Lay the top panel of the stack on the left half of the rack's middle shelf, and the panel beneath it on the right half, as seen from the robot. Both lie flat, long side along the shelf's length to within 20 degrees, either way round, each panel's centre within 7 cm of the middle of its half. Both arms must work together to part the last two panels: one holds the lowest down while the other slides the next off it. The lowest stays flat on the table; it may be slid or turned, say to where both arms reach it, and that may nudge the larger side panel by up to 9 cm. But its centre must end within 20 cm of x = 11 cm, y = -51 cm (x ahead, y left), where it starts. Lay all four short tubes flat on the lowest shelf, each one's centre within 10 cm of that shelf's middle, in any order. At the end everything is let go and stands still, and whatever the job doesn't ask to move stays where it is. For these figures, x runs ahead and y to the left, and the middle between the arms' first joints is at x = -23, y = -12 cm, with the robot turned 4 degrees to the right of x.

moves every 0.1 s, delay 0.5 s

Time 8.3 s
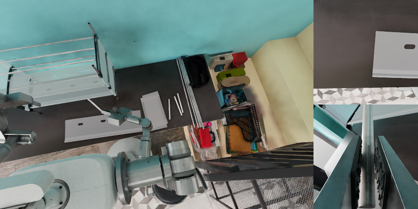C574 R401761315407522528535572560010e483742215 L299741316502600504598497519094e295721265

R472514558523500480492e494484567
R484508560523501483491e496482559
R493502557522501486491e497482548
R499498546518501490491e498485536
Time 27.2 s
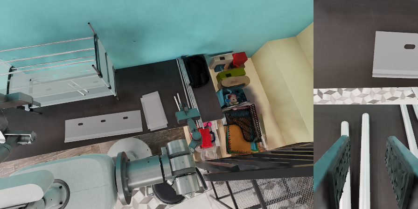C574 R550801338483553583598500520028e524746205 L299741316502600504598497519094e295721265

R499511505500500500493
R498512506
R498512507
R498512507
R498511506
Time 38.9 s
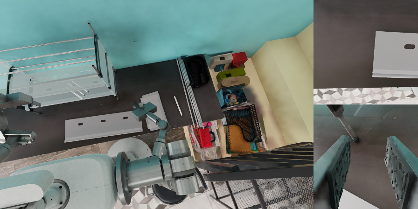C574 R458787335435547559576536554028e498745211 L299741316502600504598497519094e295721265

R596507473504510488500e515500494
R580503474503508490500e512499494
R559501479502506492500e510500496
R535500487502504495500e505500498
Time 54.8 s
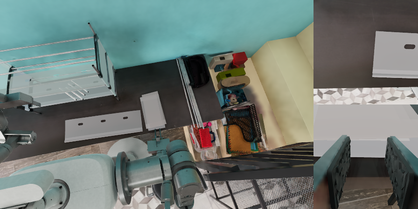C574 R500810288493540591599492511028e517720163 L299741316502600504598497519094e295721265

R500486499
R499491499
R499497500
hold
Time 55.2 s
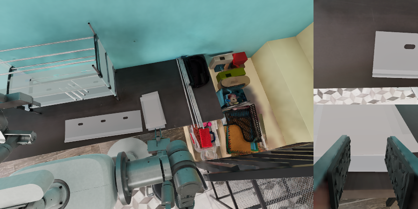C574 R501804288493540591599491511028e518716160 L299741316502600504598497519094e295721265

hold
hold
R499506501
R498511503
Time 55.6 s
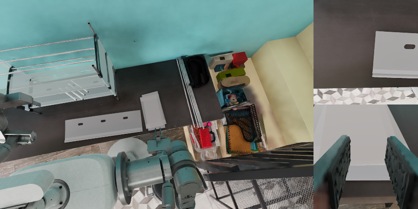C574 R501800287493540591599491511028e518714158 L299741316502600504598497519094e295721265

R498513504
R498513506
R498513505
R498513505
R498513505
R499513503
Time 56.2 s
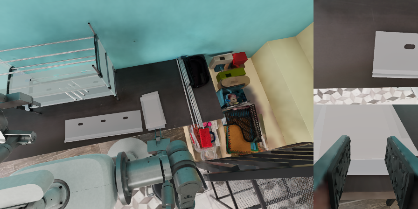C574 R500803287493541591599492511028e518715159 L299741316502600504598497519094e295721265

R500514501
R501510501
R495504499
R489503495
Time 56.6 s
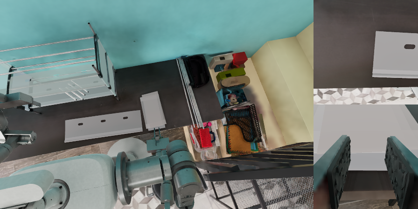C574 R499809289493541591599492511028e517719162 L299741316502600504598497519094e295721265

R487503493
R486503493
R486502494
R487502494
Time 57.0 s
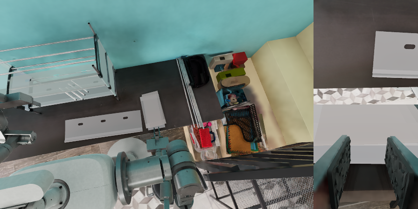C574 R498812290493539592599493511028e515722165 L299741316502600504598497519094e295721265

R490502494
R495502497e502500500
R498502498e505501500
R500496498
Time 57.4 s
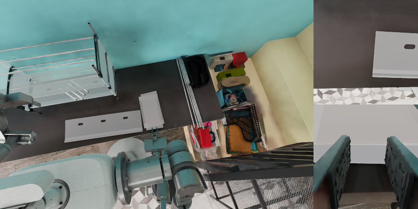C574 R493811290493539592599492511028e511721165 L299741316502600504598497519094e295721265

R500490499
R500487499
R500486500
R500486499
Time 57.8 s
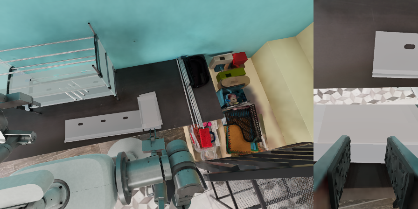C574 R490812288494539592599492510028e509721164 L299741316502600504598497519094e295721265

R500486499
R500486499
R500486500
R500491500
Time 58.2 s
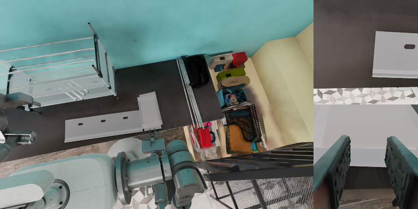C574 R490808287493540591599492511028e510718162 L299741316502600504598497519094e295721265

R500497499
hold
hold
hold
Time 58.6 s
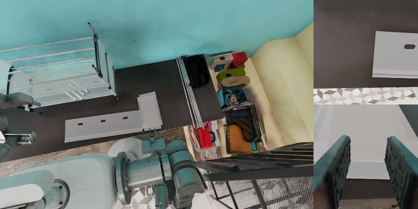C574 R490802287493540591599492511028e510715159 L299741316502600504598497519094e295721265

hold
R501502506e499504503
R505505522498502498500e496513511
R509508539496504496500e493522521
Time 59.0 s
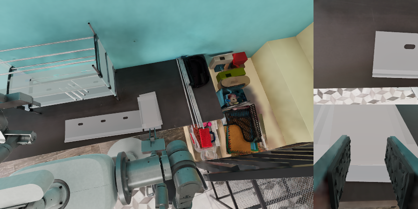C574 R490801287493540591599492511028e510715159 L299741316502600504598497519094e295721265

R507506554495505497500e491530530
R500504559494503499500e489533536
R492500559494500502500e489532539
R486495553495498502500e490527537
R484492542496497503500e490520531
R489493526498497501500e493512520
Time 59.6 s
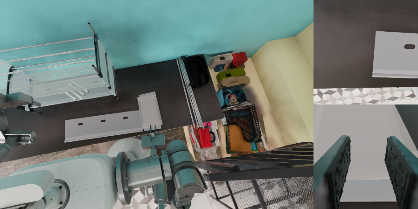C574 R492804297498545589599488509028e509720164 L299741316502600504598497519094e295721265

R495496510e498505508
R499499502
hold
hold
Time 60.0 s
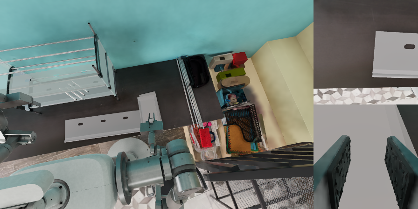C574 R488804319497552585599490510028e505732178 L299741316502600504598497519094e295721265

hold
R502502504499500500500e498502504
R506505514496500499500e494507514
R509508524493499498500e489512527
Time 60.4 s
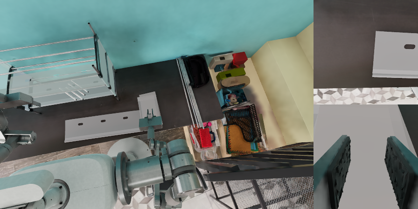C574 R486802325495553585599491512028e503735183 L299741316502600504598497519094e295721265

R508506534492496499500e484516539
R502501539491494501500e482516546
R494494540492492503500e481515551
R487487537495489504500e481511550
R483482532497489506500e483507545
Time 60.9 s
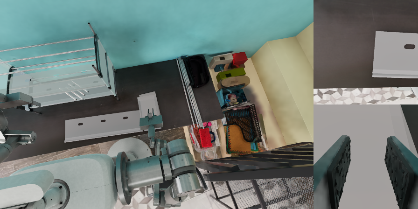C574 R487804328495557582599490513028e501737187 L299741316502600504598497519094e295721265

R483482524498491506500e487504536
R488487515499494504500e492502523
R496494506e496500509
R500498502
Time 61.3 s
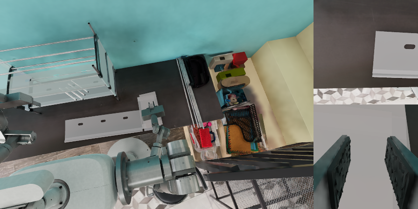C574 R486804344484567572596494528028e494743207 L299741316502600504598497519094e295721265

hold
hold
hold
hold
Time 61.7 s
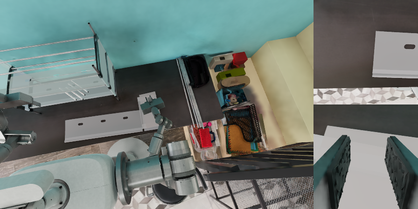C574 R481799351473567569593500536028e489745218 L299741316502600504598497519094e295721265

L523511502500507497500e509507497
L582538501500523489500e531524488
L650558488500539478500e556539476
L604538486499526484500e539526483
L616527471500526480500e543524478
L650521455501532472500e555527471
L598511465499519482500e537517480
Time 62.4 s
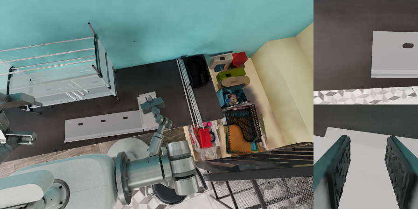C574 R481798351473567569593500536028e489745218 L306745316506600504599493511094e298723264

L549502479500509490500e519508489
L526500489500505495500e510504494
L510500495
hold
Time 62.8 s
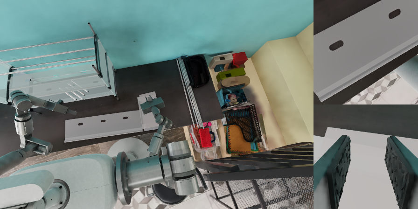C574 R481798351473567569593500536028e489745218 L361761308536593495587464466094e316734256

hold
hold
L503501500501501499500e500501498
L511504502502502497500e502502497
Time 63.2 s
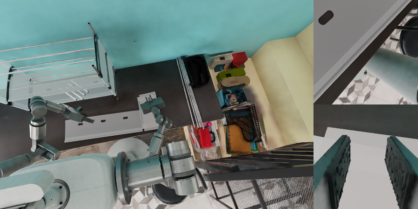C574 R481798351473567569593500536028e489745218 L384762300549587488574452454094e326739250

L521508503503504495500e504503495
L531513504504506494500e506504494
L540516504506507492500e508505492
L548519504507508490500e510506490
L553522503508509490500e512506488
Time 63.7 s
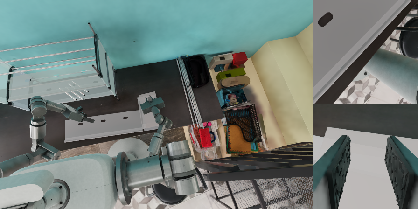C574 R481798351473567569593500536028e489745218 L385762300549586489574452453094e327739250

L557524502510509489500e513506487
L560525500512509489500e513507485
L561527498513509489500e514507485
L560527496515509489500e515506484
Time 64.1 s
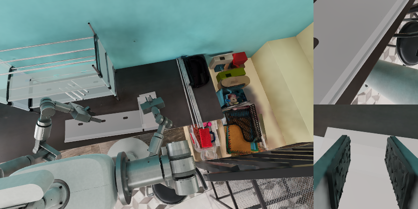C574 R481798351473567569593500536028e489745218 L398768303557582491564449442094e329741247

L559526495516508490500e515506484
L556526492516507491500e515505484
L553524491516506492500e515505484
L548523489516505493500e514504485
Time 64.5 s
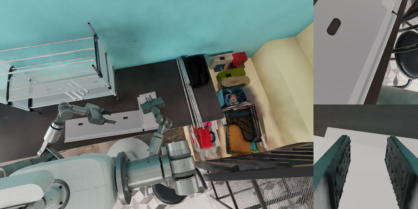C574 R481798351473567569593500536028e489745218 L423778304568573495546452426094e334743242

L543519488516505494500e513503485
L538517487516504495500e512503486
L533514488514503495500e511502488
L527512489512503496500e510501490
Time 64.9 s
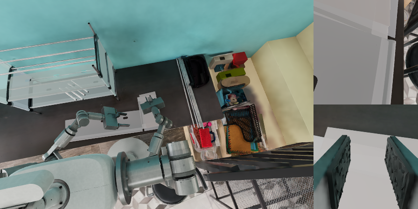C574 R481798351473567569593500536028e489745218 L447790302577563503530467411094e340746236

L521509491510502498500e508501492
L515506493507501499500e506501494
L508503495504501499500e503500496
L503501498e501500498
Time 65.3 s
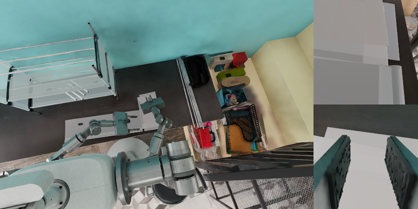C574 R481798351473567569593500536028e489745218 L464798297583555511522487403094e346747230

hold
hold
hold
hold
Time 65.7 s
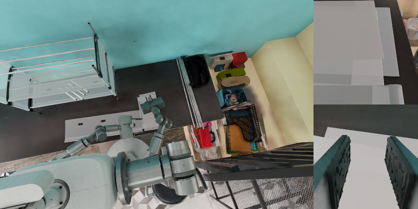C574 R481798351473567569593500536028e489745218 L472801294585551516519500402094e349747227

R500506500 L502503499501500500460
R500512499 L503506497500500500460
R499510499e521506496 L503505498500500500460
R500508500500500500506e525507496 L504508500500500500460
R501508500501499499506 L505512501500500500460
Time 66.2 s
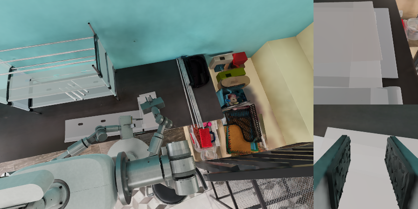C574 R481798351473567569593500536028e489745218 L473801294585550516518500402094e349747227

R500509500 L505513500500500500471
R499508500 L505511501500500500489e510497502
R500510500e517504499 L503509501e508497500
R500513500e520505500 L502507501
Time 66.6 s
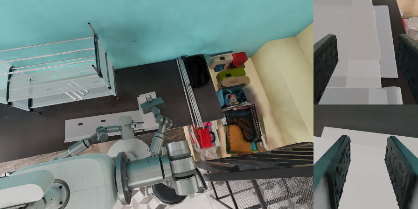C574 R481801352473567570593500536030e493746218 L474804293585550516518501402038e350747227

R501511500 L500506500
R500508500 L500508500
R500507500 L500512501
R500505500 L500510501
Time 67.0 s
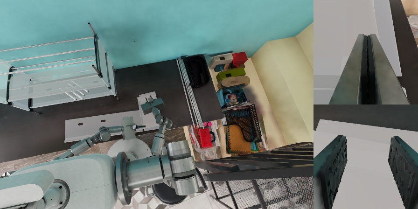C574 R481805352473566570593500536034e497747218 L476808293585550516518501402000e353746228

R500506500e511503501 L499505500
R499509500e513503501
R503506495
R505501489
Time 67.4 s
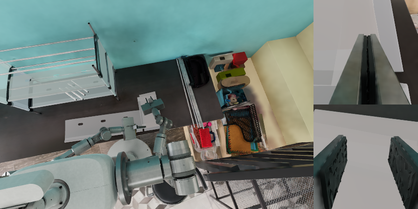C574 R481809352473566570593500536034e502748218 L477811293585550516518501402000e354746229

R507500487
R507501487
R506501487
R506501486
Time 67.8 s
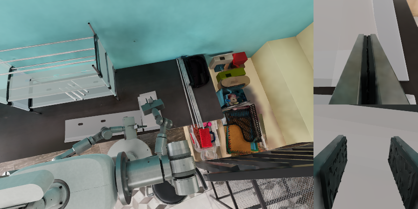C574 R482811352473566570593500536034e506749217 L478812293586549516518500402000e355745230

R505501489
R505501490
R506501488
R507501487
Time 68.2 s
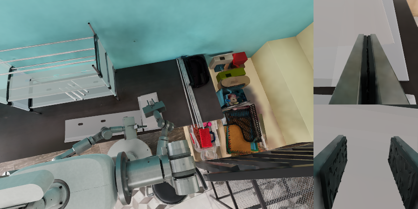C574 R484811347473566570593500536034e508748213 L478812293586549516518500402000e355745230

R507501487
R506501487
R506501486
R505501490
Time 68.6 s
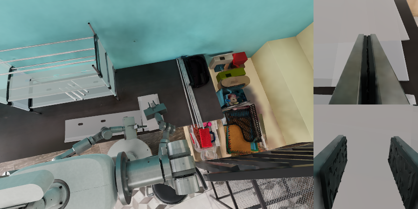C574 R487811343473566570593500536034e510747209 L478812293586549516518500402000e355745230

R505501490
R506500488
R507501486
R507501486
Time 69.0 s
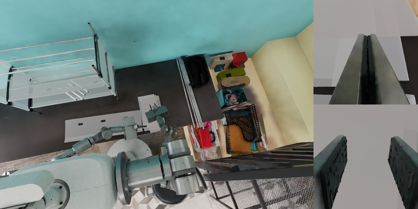C574 R490811338473566571593500536034e513746204 L478812293586549516518500402000e355745230

R506501486
R506501487
R505501490
R502501495
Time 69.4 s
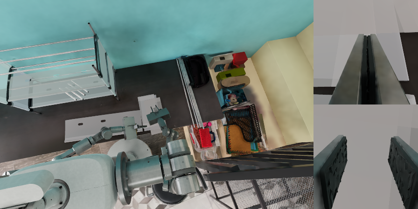C574 R492811333473566570593500536034e516745199 L478812293586549516518500402000e355745230

hold
R500496499 L500495499
R500491499 L499489499
R499490499 L499487500
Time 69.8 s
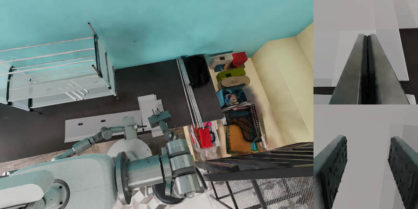C574 R495811328473566571593500536034e519743195 L478812293586549516518500402000e355745230

R500493500 L500492500
R500491500 L500493499500500500540
R500488500 L500490499500500500540
R500486500 L500489500500500500540
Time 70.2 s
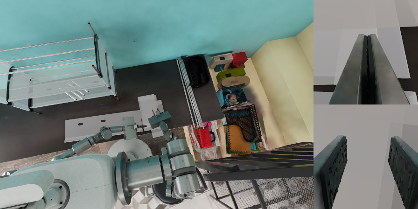C574 R495811327473566570593499536034e520743194 L477811294585550516518501402000e354745230

R500486500 L500489500500500500532
R500486500 L500489500500500500520
R500492500 L500494500500500500505
hold
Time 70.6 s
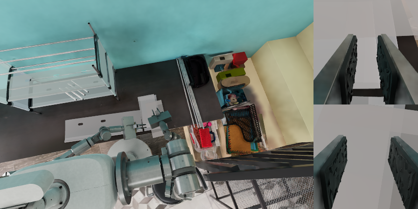C574 R495806327473566570593499537034e519742193 L477807294585550516518501402027e354746228

hold
hold
L496500499499500499500e497502497
L485500498498498498500e492506487
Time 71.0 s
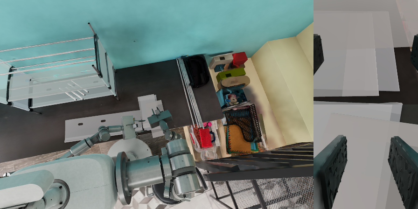C574 R495801327473566570593499537034e517742193 L477802294585550516519501402070e354746227

L469499497496495496500e485510473
L453499496495494494500e479513461
L439499495496492494500e474513452
L427498493498491494500e471510444
L418497490500492496500e470506441
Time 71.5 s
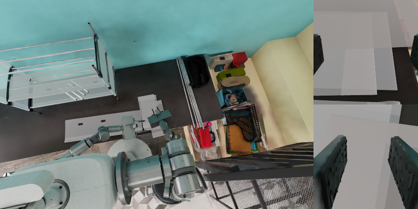C574 R495800327473566570593499537034e517742193 L475802293586549516519500402070e352747224

L415494487502492498500e471502442
L418492484504493499500e473498446
L429490483505495501500e477495454
L446491485504497502500e483495465
